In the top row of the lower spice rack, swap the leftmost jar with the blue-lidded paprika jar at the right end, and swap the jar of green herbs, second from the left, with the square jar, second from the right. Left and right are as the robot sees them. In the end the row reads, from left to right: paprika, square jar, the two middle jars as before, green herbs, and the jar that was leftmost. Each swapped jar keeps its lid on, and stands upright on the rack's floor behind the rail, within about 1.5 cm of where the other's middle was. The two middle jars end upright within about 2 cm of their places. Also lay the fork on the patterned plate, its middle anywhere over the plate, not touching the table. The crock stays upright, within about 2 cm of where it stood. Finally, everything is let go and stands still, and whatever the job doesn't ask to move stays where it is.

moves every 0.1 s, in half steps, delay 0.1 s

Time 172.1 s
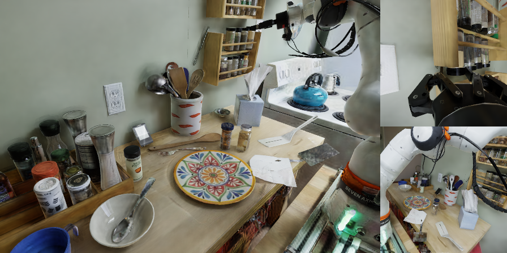C527 R580507549409529528469495405062e615483414

R596476461
R584492436500492506500
R568508414500488511500
R543538383499484513500
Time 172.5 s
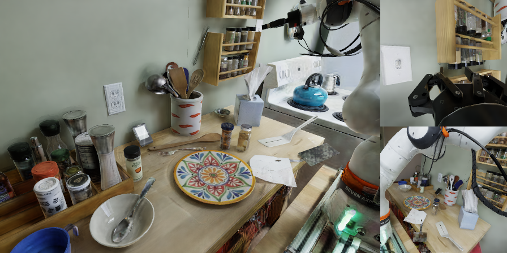C527 R592506546409529528470496405062e618482413

R522560359497482514500
R500570342497480514500
R487572330497480514500
R475570327497480514500
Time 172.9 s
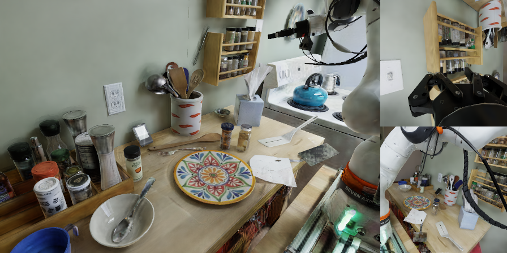C527 R597519529405527518480494402062e620477408

R468566327497482514500
R464566327497482514500
R465564329498484512500
R465564331498484512500
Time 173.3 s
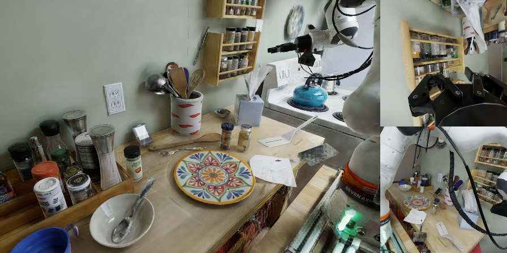C527 R593533508403524508490491401062e619471401

R464562333499484509500
R465560335499484509500
R466560337499484509500
R467560341500484506504
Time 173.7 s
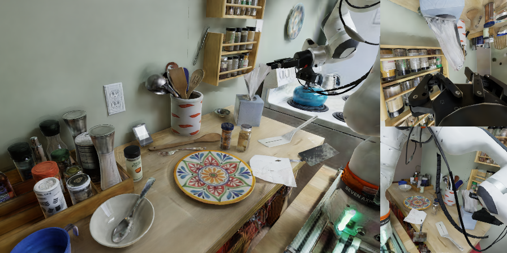C527 R589545490403523499498490401062e618468396

R468562342500484506500
R468562347500484504500
R469564351502484504500
R469568355503484503500
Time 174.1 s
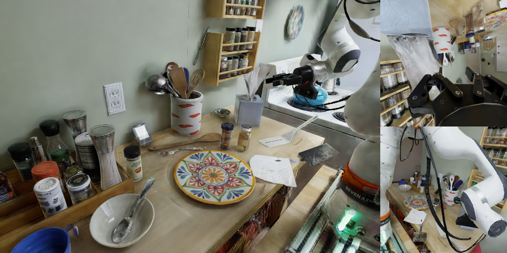C527 R584560466403522487510488401066e618466392

R467572360503484501500
R462574369504484500500
R458572377504482500500
R455558406504484500500
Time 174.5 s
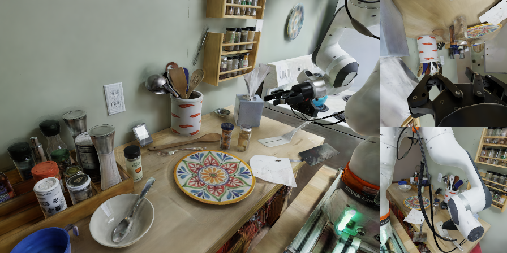C527 R580572448405522479519489402066e617466392

R457546431504484500500
R470526463504490500500
R484510483
R497500493
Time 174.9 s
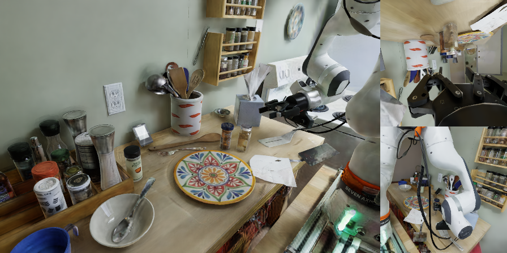C527 R573580438407522471528490404066e615466393

R504494498
R504492500
R504492498
R504492498
R504492498
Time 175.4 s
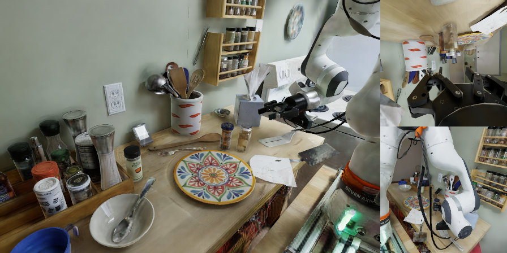C527 R573580438407523471528491404066e614467393

R501492497
R498492496
R497492497
R497496497
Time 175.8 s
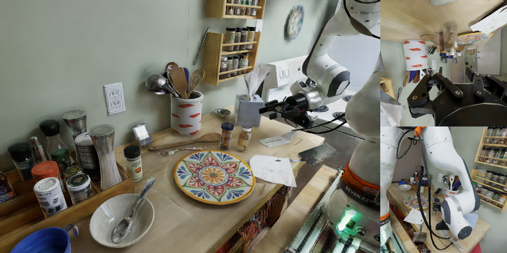C527 R574579438407522472527491404066e615466393

hold
hold
hold
hold
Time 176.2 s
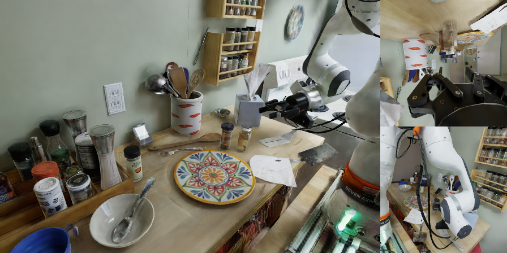C527 R574579437407522472527492404066e615466392

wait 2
R490508497
R477516492
R460528482
R447538476498502501500
R434544477
R430546481
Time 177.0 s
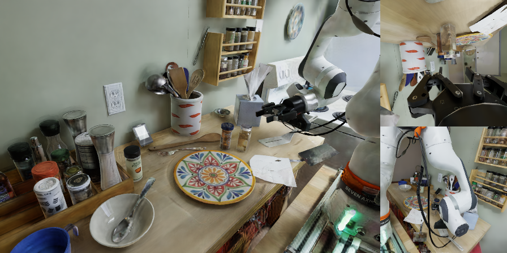C527 R568583433407523470528490405066e614466392

R434546486
R441544492
R451538496
R459534500
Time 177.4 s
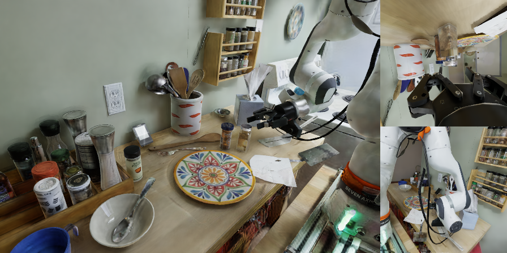C527 R561587430407523470528490405066e611467393

R472526505
R481520508
R489516509
R491512510
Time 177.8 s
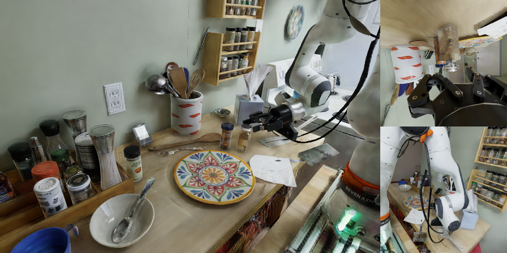C527 R557589429407523470528490405066e609468395

R491512510
R492512507
R496510506
R498506505
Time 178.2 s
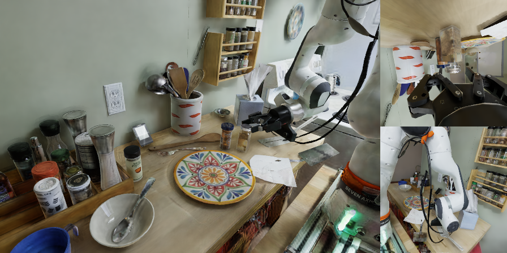C527 R556590430407522472527491404066e609468396

R502502506
R503498507
R503496507
R502496504
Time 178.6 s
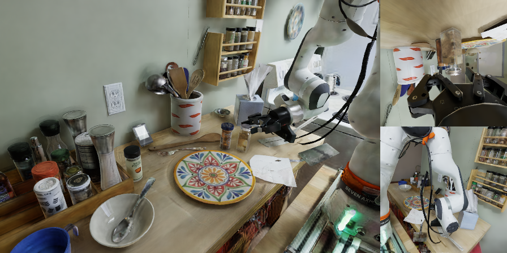C527 R556591430407523472526491404066e608469397

hold
R499496498
R498496496
R499496498
R499496498
R501496497
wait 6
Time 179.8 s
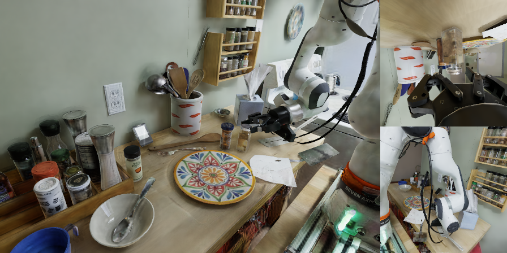C527 R556591431407522472527491404066e608469397

hold
R502500499498500501460
R502500499500500500460
R502500499500500500460
R502500499500500500460
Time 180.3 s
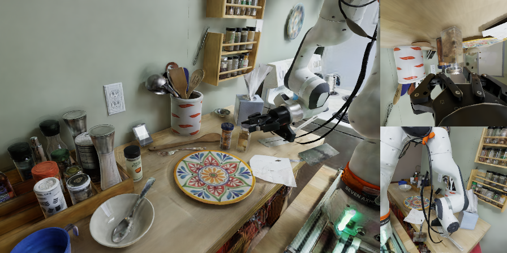C527 R556591431407522472526491404049e608469397

R502502499499500498460
R501504497499500498460
R501504497499500498460
R501504497499500498460
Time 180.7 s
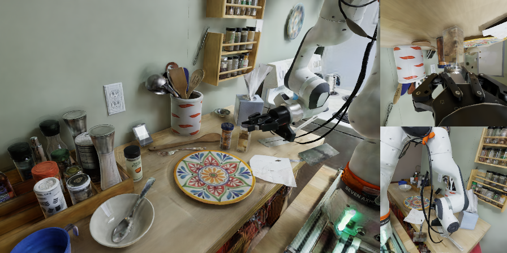C527 R556590431406522472527491404043e608469397

R502504499
R501504497
R501504497
R501504497
R501486497
R501466497
R503448501495504493490
R502432506494510490490
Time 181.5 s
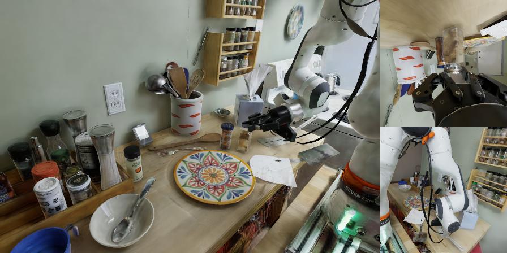C527 R556590430407522471527488404043e609468395

R505418511490518487490
R505410511489522485490
R507406512487524484490
R509408511487524484490
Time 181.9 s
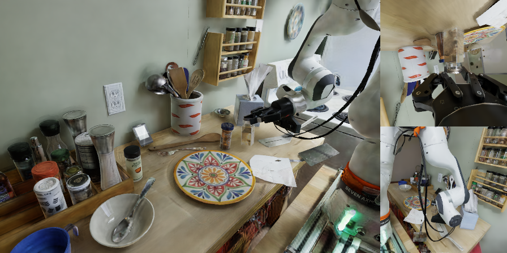C527 R558583433407528475520479404043e612463386

R511410515487524484490
R514412518488526486490
R516414524488526486490
R519416525488528486490
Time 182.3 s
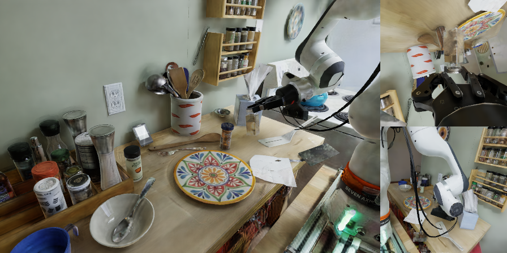C527 R560573437408535482507470405043e617458371

R522412532488530486490
R524410538487532484490
R529400549484536481490
R530392557483540479490
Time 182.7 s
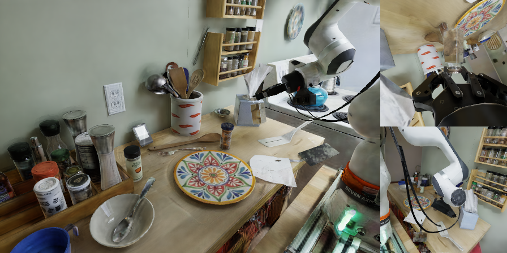C527 R566562444411545493487461409043e621456356

R530384568484542476490
R531378576484544476490
R527378582486546476490
R526382584486546476490
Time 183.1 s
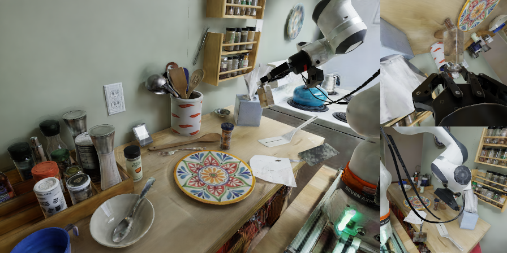C527 R572548455418556508462456419043e623457344

R521386589488548477490
R517390590490548476490
R511394591492548475490
R507394590495548476490
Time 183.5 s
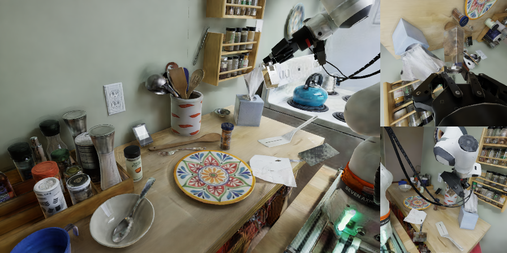C527 R577532468431568524437459434043e620458337

R500396589497548477490
R495398588499548477490
R489402584504548477490e471498514
R482406583506548478490e469496519
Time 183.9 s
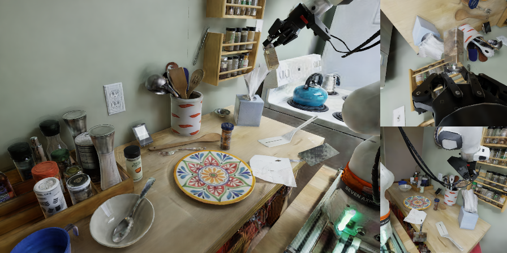C527 R579520479447576537419467451043e616458336

R473412578510546483490
R467418574513546484490
R463428569517546484490
R458434562522546485490
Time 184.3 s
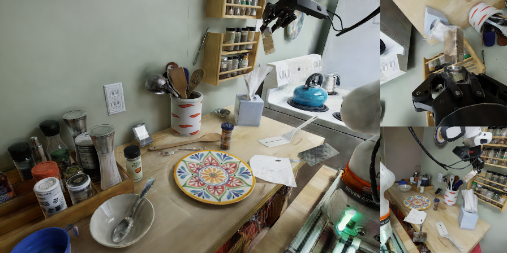C527 R577505490470578555405481475043e610458336

R454442551528542489490
R451448544531540492490
R452456530535538495490
R456460518537538496490
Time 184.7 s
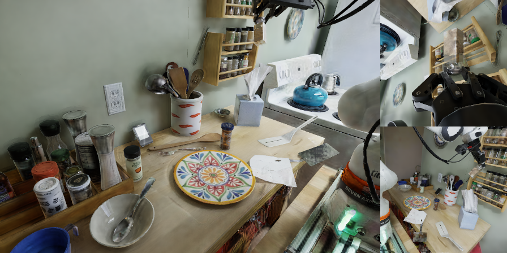C527 R571498496487571569401490492043e603459336

R458468504540536499490
R463476494543536500490
R469486482546534501490
R476490478548532502490
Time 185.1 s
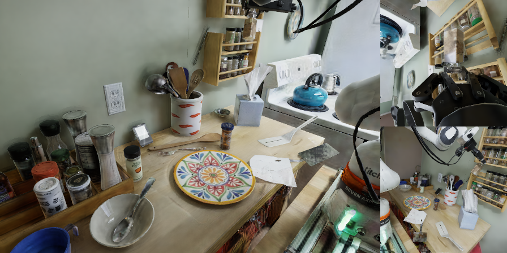C527 R562492499501553585401489508043e589464333

R481494475551530503490
R487496473554530506490
R489496474555528508490
R491496473557524511490
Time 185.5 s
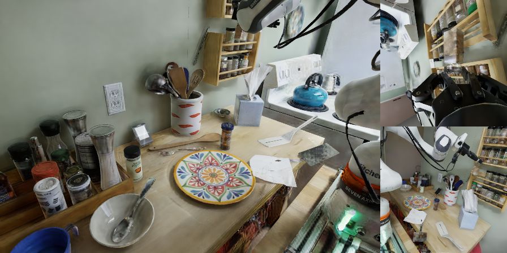C527 R556494497509533594403481516043e571476327

R495492476553520513490
R496488480551518514490
R498482484548514513490
R494478485547510513490
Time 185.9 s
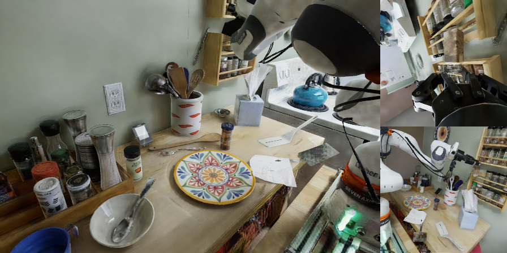C527 R555496495514516598406472518043e556491325

R491478489544506512490
R488478492542504513490
R487480495541502516490
R484478498541500516490
